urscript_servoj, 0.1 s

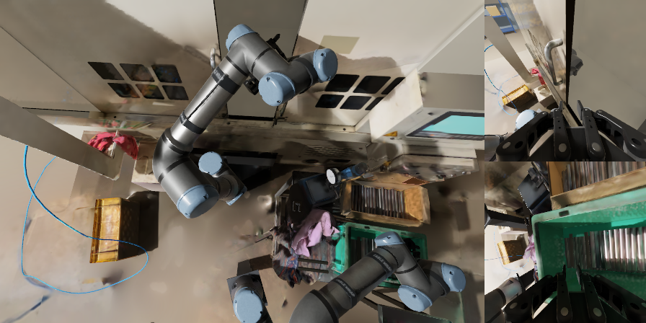R joints -80 -109 -87 -88 102 -51, 551 -285 191, -27 16 -95, 82 -48 -32, 26. L joints -66 -73 -76 -135 131 -110, 219 449 571, -43 54 -72, 78 62 0, 34. Camera 57 -24 1258, 8 27 -96, 96 -28 0
servoj([-1.3928, -1.8951, -1.5270, -1.5337, 1.7818, -0.8988]) # right
rq_move(179) # right
servoj([-1.1525, -1.2726, -1.3180, -2.3567, 2.2948, -1.9172]) # left
rq_move(155) # left

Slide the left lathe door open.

servoj([-1.3737, -1.9842, -1.6281, -1.3807, 1.7834, -0.9386]) # right
rq_move(181) # right
servoj([-0.8921, -1.2493, -1.1887, -2.4609, 2.3019, -1.8558]) # left
rq_move(156) # left
